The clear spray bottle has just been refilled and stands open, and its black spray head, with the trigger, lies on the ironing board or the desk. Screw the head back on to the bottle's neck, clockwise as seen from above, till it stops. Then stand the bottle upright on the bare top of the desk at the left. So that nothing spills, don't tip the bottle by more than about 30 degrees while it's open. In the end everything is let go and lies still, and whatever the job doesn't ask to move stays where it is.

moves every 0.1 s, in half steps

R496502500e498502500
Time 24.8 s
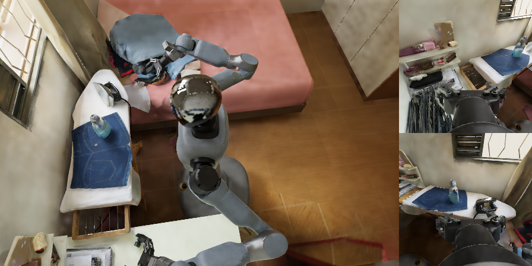C565 R424789476423557470461497592103e567765472 L429791249423558527536503593103e572762258

R488508496498502502500e494508502
R474516493498502504500e490518504
R461522485496502508500e482526507
R449526480496502510500e476532509
R441530470494504510500e470538509
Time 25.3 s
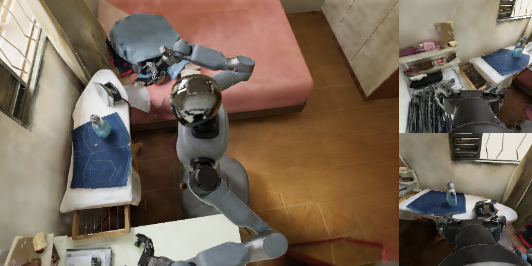C565 R414795474419551471465497593103e563770474 L429791249423558527536503593103e572762258

R433530462494504512500e464542511
R426532452492502512500e458544513
R420530445492504512500e452546516
R418528439492504514500e448546514
R420524427492504514500e444544514
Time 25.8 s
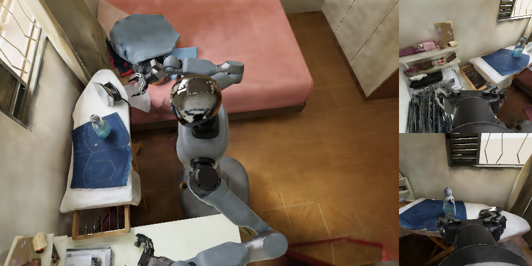C565 R395803462412540473470499595103e551781477 L429791249423558527536503593103e572762258

R421520423492504512500e440542514
R427514414494502512500e436538514
R431510414494504512500e434534514
R439508412494504510500e434530514
R447504414496502510500e434524514
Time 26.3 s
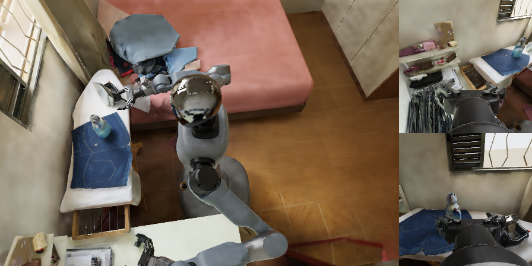C565 R378806444408530476475501597103e537790480 L429791249423558527536503593103e572762258

R455500419496502508500e436518512
R466502425496504506500e440514512
R474500431498504506500e444510510
R480502437500502506500e448508510
R484500446500502506500e454504510
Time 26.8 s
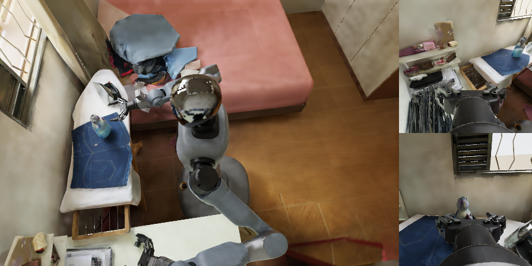C565 R369807426405523480479501598103e522793483 L429791249423558527536503593103e572762258

R489502458e460502507
R493502468500502502500e468500507
R495500478e476500505
R497500484e486500502
R498498494e494500502
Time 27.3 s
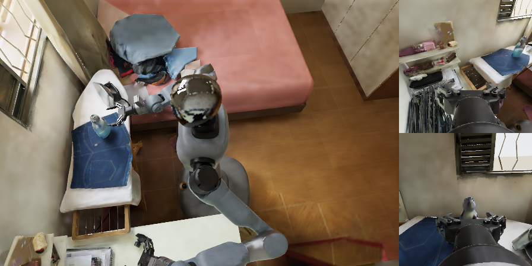C565 R368808419404522481480501598103e515794484 L429791249423558527536503593103e572762258

R500498498
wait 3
L496500500e500500500
L488496502502500504500e496504498
L476492507504498508500e494506494
L464490509506496512500e490510492
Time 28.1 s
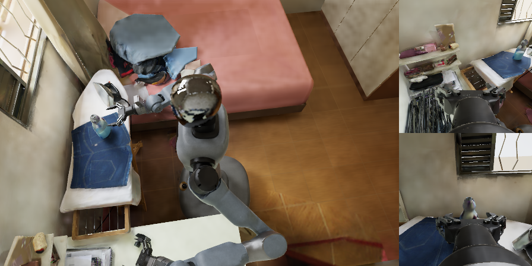C565 R368807419404522481480501598103e515794484 L426789250421555527534503594103e571763257

L452486516508496514500e484514489
L445482518511496516500e479516485
L439476518513494520500e477516483
L434476516517490519500e475518483
L430476516519488519500e471520479
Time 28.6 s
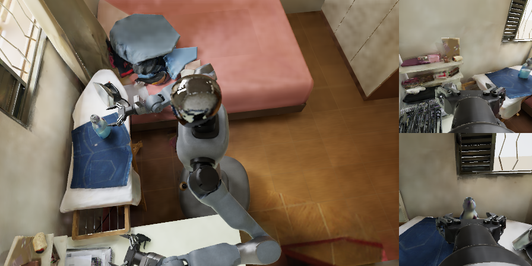C565 R368807419404522481480501598103e515794484 L410784253411538526527497596103e565767253

L428474514521486519500e467520477
L430478508525482517500e465518477
L432484504526480513500e461518475
L436496500528478509500e459518475
L440506496530476505500e457516475
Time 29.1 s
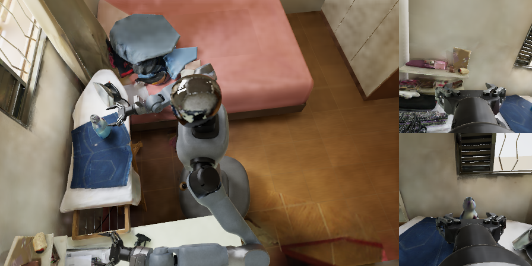C565 R368807419404522481480501598103e515794484 L393780252403521514509476597103e556772247

L446522494534474499500e457512475
L454538494534472493500e455510475
L462556493534472487500e455508475
L474572497531472483500e455506477
L488588498529472477500e457504477
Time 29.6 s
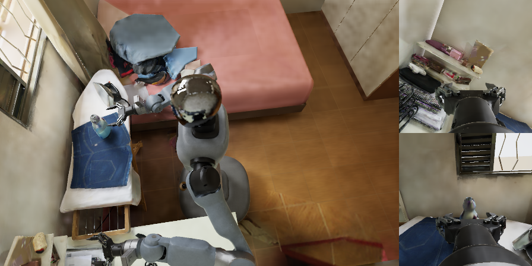C565 R368807419404522481480501598103e515794484 L384795249405530494479449583103e545774241

L502602506531472471500e457502479
L514610510529474465500e457500479
L531614517525476461500e459496479
L547614520521476459500e461494481
L559610528519480459500e465494483
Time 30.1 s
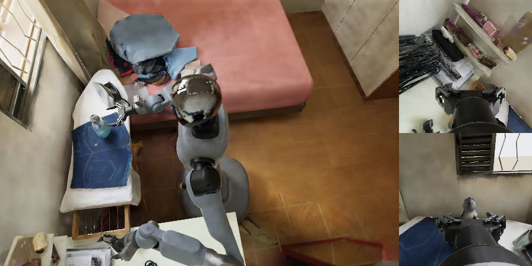C565 R368807419404522481480501598103e515794484 L392825251424563484441446560103e535773236

L571604530517482457500e467492485
L579594529515482457500e470490487
L581580529511486460500e472490487
L581566527509488462500e476490489
L577552523507490468500e482492491
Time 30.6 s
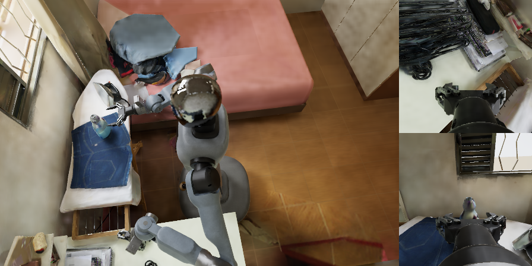C565 R368807419404522481480501598103e515794484 L413847258456588483417467544103e528771233

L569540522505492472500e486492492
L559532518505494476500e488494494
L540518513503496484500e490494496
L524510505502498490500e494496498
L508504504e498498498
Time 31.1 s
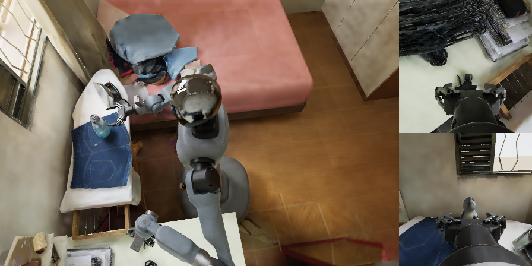C565 R368807419404522481480501598103e515794484 L425853261471594485411479539103e525770231

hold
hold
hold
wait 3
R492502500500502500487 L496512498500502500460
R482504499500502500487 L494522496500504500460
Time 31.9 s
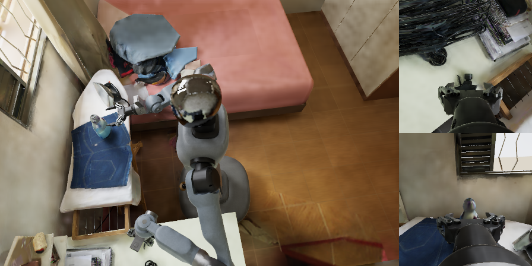C565 R367807419404522481481501598100e515794484 L424854262471595485411479540094e525770231

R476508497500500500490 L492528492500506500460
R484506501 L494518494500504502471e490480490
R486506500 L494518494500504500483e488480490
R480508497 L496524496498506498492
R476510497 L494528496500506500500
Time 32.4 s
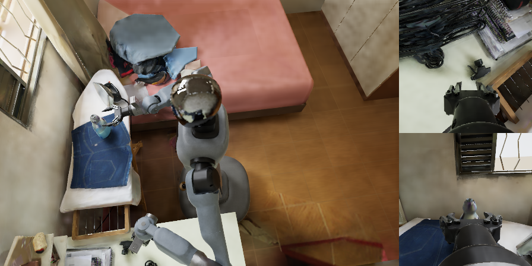C565 R362808418404521481481501598091e510797482 L423860260471595486413480545045e522768230

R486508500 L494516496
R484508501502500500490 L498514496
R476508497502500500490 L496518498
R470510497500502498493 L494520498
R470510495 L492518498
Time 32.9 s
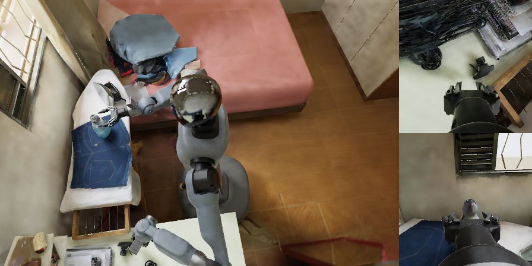C565 R356809417404522481481501598081e506800479 L421864259470595487413479546045e522770231

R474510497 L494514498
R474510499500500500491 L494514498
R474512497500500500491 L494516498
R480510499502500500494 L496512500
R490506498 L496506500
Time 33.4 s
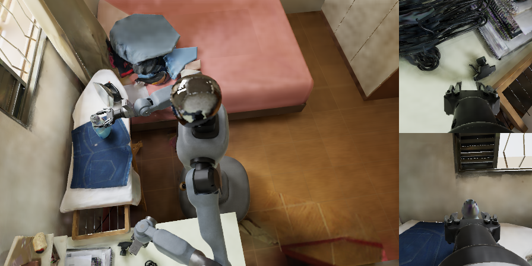C565 R351810416404521481481500598073e501803477 L420867259470595487413479546045e521773232

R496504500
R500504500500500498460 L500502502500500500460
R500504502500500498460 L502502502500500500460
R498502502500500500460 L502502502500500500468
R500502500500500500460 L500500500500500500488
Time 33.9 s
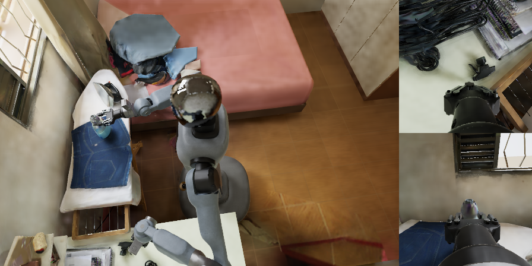C565 R351811416404522481481500598049e500803477 L420868259470594486414479546000e521773232

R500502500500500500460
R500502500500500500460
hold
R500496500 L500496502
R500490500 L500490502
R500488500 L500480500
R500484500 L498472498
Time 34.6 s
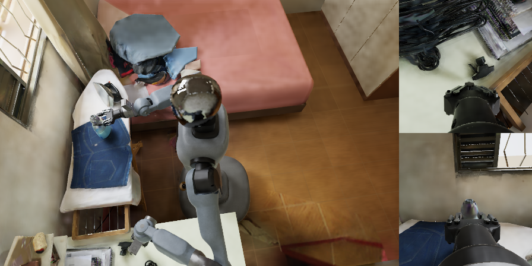C565 R351811416404523481481500598049e500803477 L420865259470595487413479546000e521772231

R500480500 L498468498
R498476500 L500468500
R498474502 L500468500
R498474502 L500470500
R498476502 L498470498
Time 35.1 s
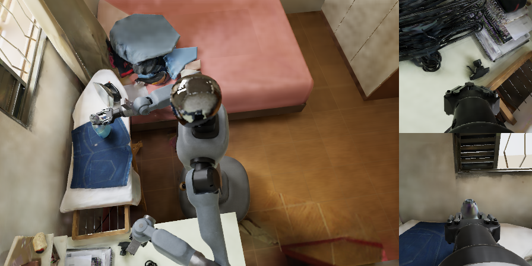C565 R351808416405523481481500598049e500802477 L420858259470595487413479546000e521767230

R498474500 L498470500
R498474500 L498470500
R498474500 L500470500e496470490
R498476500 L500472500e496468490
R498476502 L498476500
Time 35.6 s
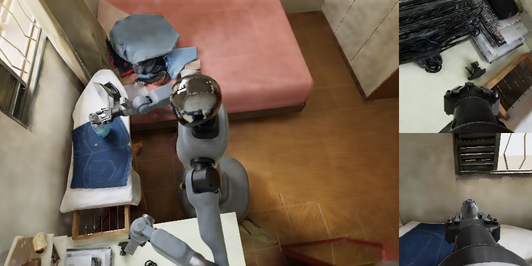C565 R351806416405523481481500598049e499802477 L420851259470595487413479546000e521762228

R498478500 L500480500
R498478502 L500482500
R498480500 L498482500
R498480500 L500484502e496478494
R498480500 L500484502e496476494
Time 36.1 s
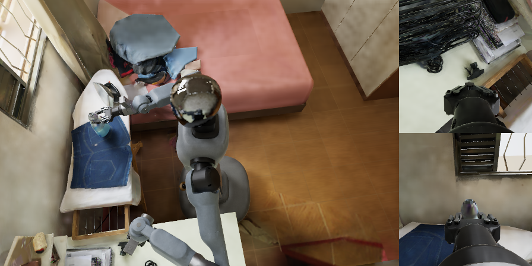C565 R351804416405523481481500598049e499802478 L420847259470595487413479545000e521760228

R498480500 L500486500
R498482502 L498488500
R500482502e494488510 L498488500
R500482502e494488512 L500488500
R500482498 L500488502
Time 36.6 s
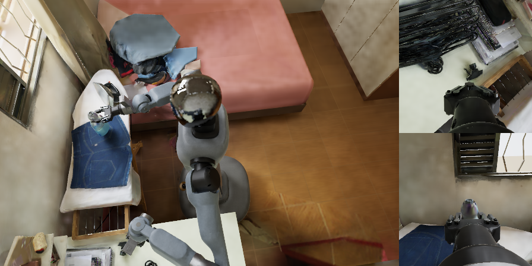C565 R351803417404523482481500598049e498800479 L420844259470594486413479546000e521759228

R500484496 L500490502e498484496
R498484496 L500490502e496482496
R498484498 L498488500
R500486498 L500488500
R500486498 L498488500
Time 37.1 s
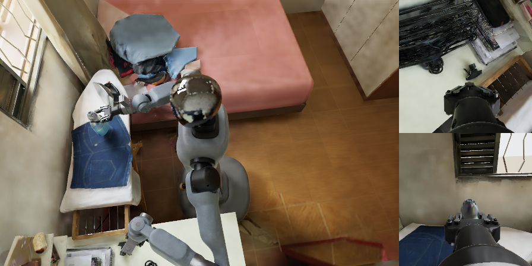C565 R351802416404523481481500598049e498800479 L420841259470595486413479546000e521757227

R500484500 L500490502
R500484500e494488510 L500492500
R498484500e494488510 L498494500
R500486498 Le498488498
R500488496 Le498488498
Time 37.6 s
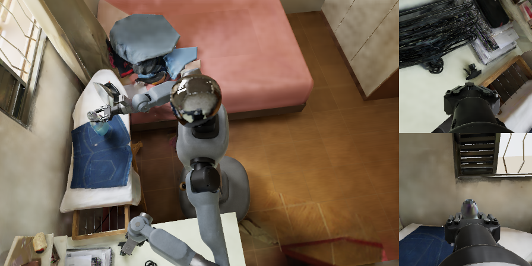C565 R351801416404523481481500598049e497799480 L420840259470595487413479546000e521757227

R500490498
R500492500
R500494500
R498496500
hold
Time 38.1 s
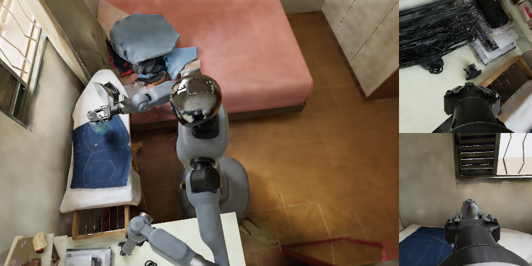C565 R351800416404522481481500598049e497799480 L420840259470595487413479546000e521756227

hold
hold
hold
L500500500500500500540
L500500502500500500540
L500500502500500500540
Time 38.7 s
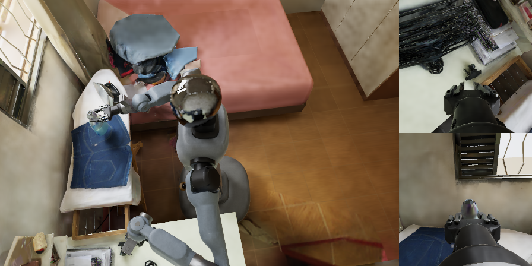C565 R350800416404522481481500598049e497799480 L420840259470594486413479546034e521756227

L500502500500500500540
L502502500500500500540
L502502500500500500540
L502502500500500500535
L500500500500500500522
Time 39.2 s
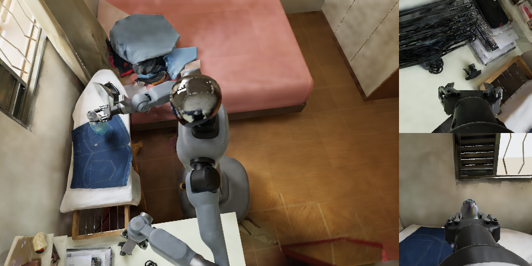C565 R350800416404522481481500598049e497799480 L420840259470594486414479546093e521756227

L500500500500500500510
hold
hold
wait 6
L498502498e500502500
L494508492502494500500e496508500
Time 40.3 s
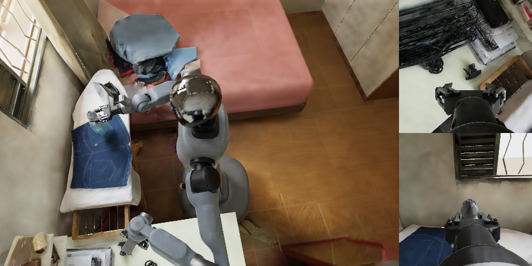C565 R350800416404522481481500598049e497799480 L420841259470595487413479545104e520757227

L487514484504486500500e490518502
L481520479506478500500e484526503
L475526475506476500500e478530503
L469530475506474500500e470532505
L465530479506474498500e462532505
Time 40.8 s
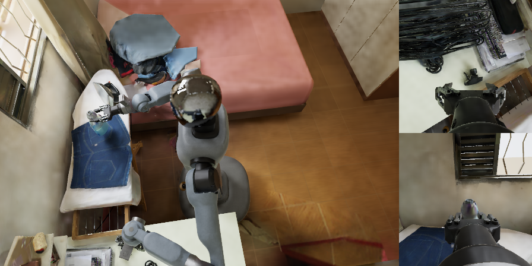C565 R350800416404522481481500598049e497799480 L416846255473595486407478529104e517763228

L463528483506476498500e458528505
L461524485504478500500e458524503
L464520487502480498500e458518503
L468514489502484498500e460512503
L472508491502488500500e470508503
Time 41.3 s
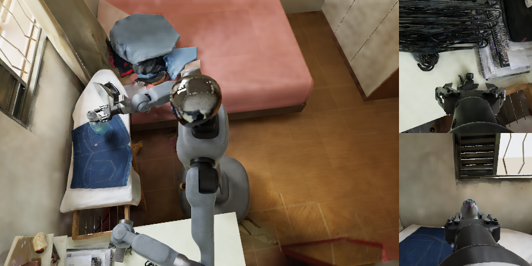C565 R350800416404522481481500598049e497799480 L407852252478596485403479510104e506768229

L484506493500494500500e482504503
L494502496e492502500
hold
hold
hold
hold
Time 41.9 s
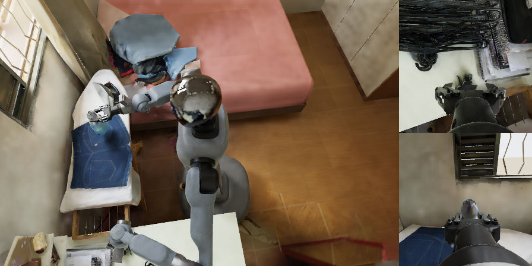C565 R350800416404522481481500598049e497799480 L405853251478596484403479509104e504769229

L496514496496496500460
L492528494490496500460
L496538500490496500460
L496536498490496500470
L498522498494498500482e486502500
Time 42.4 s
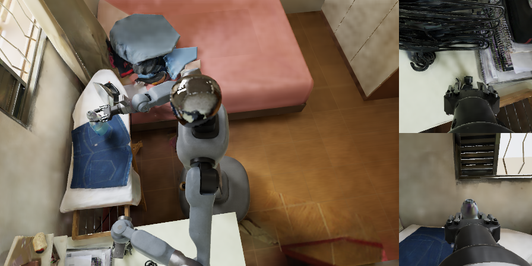C565 R350800416404522481481500598049e497799480 L404860250478595476402479507050e501775232

L498518498500500500492e490490496
L494514490
L498518492
L498516496
L498514496
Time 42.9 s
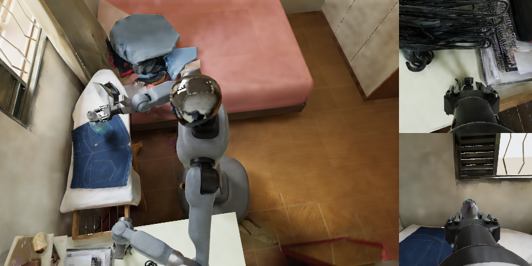C565 R350800416404522481481500598049e497799480 L403864249478594476402479507045e500775232

L498510498
L500508498
L498508498e492490496
L498510498e490490496
L498508494
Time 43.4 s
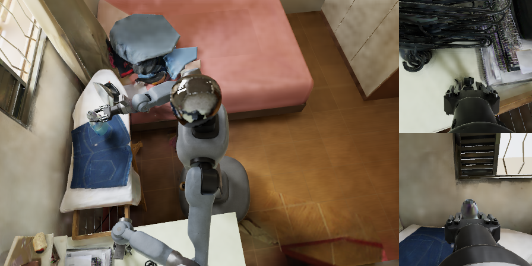C565 R350800416404522481481500598049e497799480 L402866249478595476402479507045e499774231

L500506496
hold
hold
hold
L500502502500500500460
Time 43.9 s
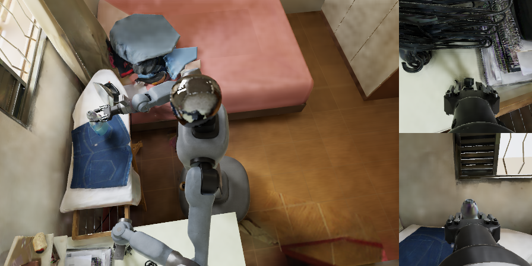C565 R350800416404522481481500598049e497799480 L402866248478594476402479507045e499774231

L500502500500500500460
L500500500500500500468
L500500500500500500470
L500500500500500500470
L500500500500500500470
L500494500
L500490500
L500456500
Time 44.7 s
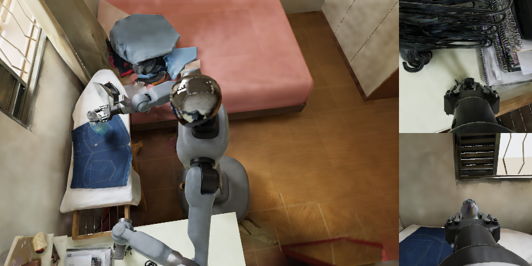C565 R350800416404522481481500598049e497799480 L403865249479595476402480507032e499773231

L498424500
L490404498
L494408502
L494410502
L494408502
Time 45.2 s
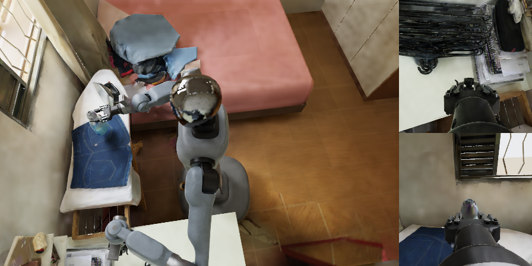C565 R350800416404522481481500598049e497799480 L403844248479595476402480507032e499765228

L494442500e496470492
L494478500e496482496
hold
hold
hold
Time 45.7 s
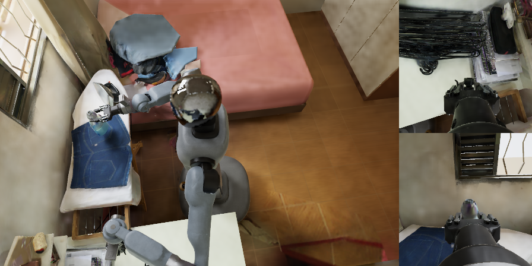C565 R350800416404522481481500598049e497799480 L402839248478595476402479507032e499762227

hold
L490498506500504502490e498504502
L465494527500514510490e494514504
L432486558501530522490e492524508
L407476597503544532490e490534510
L396460633507554540490e488544514
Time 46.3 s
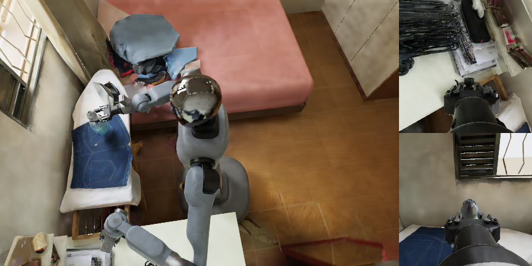C565 R350800416404522481481500598049e497799480 L386835263456588485413461530032e497767229

L396442672512562546490e487552520
L409418701514566550490e487556522
L435396726518570553490e487558526
L470376735522570553490e491558528
L508368732524568551490e493558532
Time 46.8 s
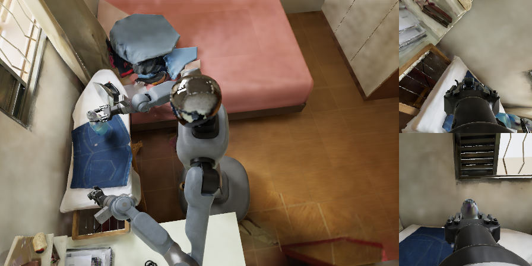C565 R350800416404522481481500598049e497799480 L368813312427561530464428559032e494780235

L539362717526566549490e495556532
L566370686523560541490e497550532
L579382651521550535490e497544530
L578402617519542529490e499536526
L567430582513532522490e501526520
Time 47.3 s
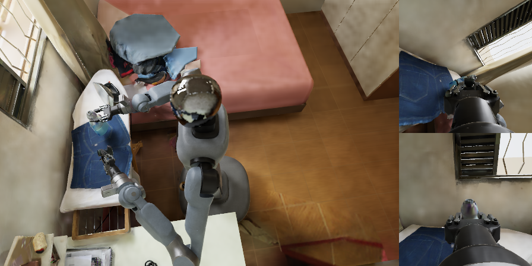C565 R350800416404522481481500598049e497799480 L384781358439524575522414545032e493792242

L539458543508518514490e502516512
L517484515504506506490e502508506
hold
hold
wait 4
L500500500471508537490
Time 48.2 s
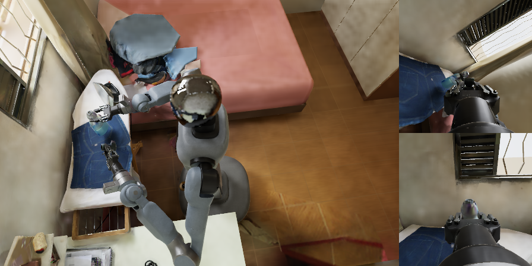C565 R350800416404522481481500598049e497799480 L388776363443517580536418544032e493793243

L500500500444516576490
L504500502439522586490
L506504504437522586490e485428456
L500506500437520586490e483424457
L502502500435520588490
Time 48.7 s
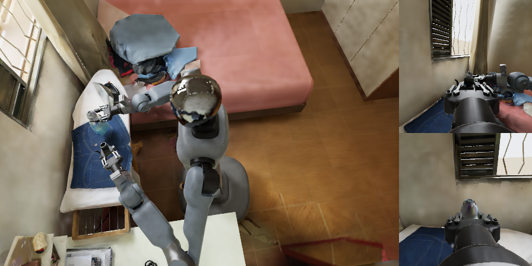C565 R350800416404522481481500598049e497799480 L388775363443517580581492559032e491782236

L502504502437520586490
L502502502437520586490
L502504500437520586490
L502502500437520588490
L500504500437520588490
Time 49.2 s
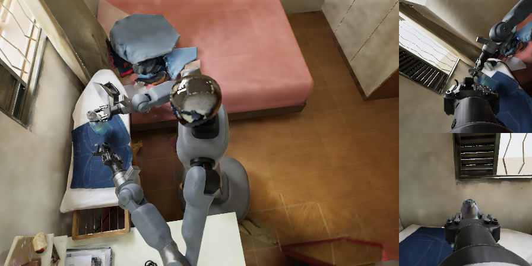C565 R350800416404522481481500598049e497799480 L389775363443517581547587515032e488772232

L500504498439518586490
L498504498439518586490
L500502498437520586490
L500500498437518586490
L498500498439518586490
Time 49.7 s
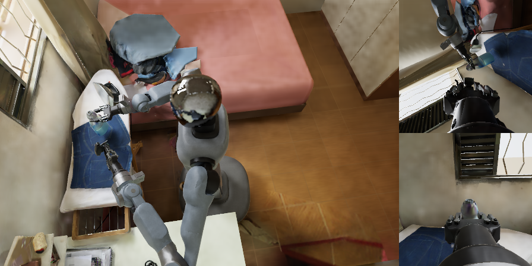C565 R350800416404522481481500598049e497799480 L389775363443518580466584457032e487767231

L502502502439520586490
L500502498437520588490
L500502498437520586490
L500500498439518586490
L500500498464496547490
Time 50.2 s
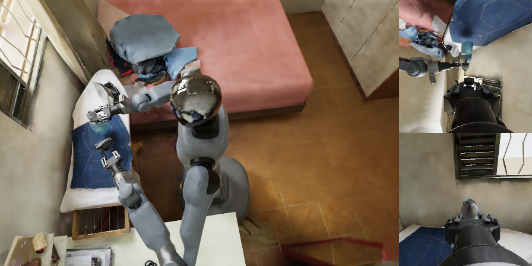C565 R350800416404522481481500598049e497799480 L388776363441518579421504439032e485765230

L500502500492474508490
L510500508502470500490
L512502508502470500490
L510502506500470500490
L510500508500470498490
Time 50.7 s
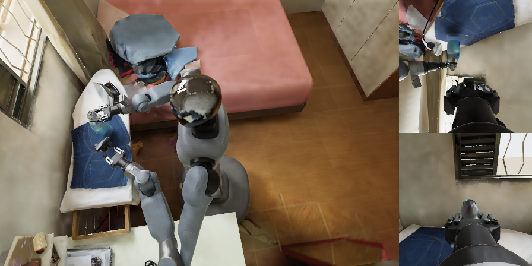C565 R350800416404522481481500598049e497799480 L387776362420518557442501418032e480773236

L508500508502470498490
L508500508502470500490
L506504506500470500490
L506502506500470498490
L504504506502482498490
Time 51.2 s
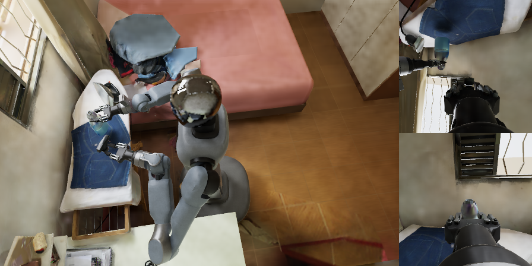C565 R350800416404522481481500598049e497799480 L388775362407517533467502406032e467790251

L504502506
L500506498
L500504500
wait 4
R513510472500498498490e500508492
R547532400502492494490e499530472
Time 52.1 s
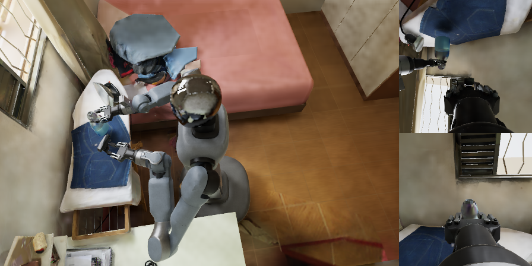C565 R352802413404523482481499598049e497801478 L388776362407518532468502405032e466792254

R596540311502482494490e496552444
R634516257500476496490e496564426
R648476265496476502490e495562418
R632442312492478506490e496550428
R590448385494486504490e498530452
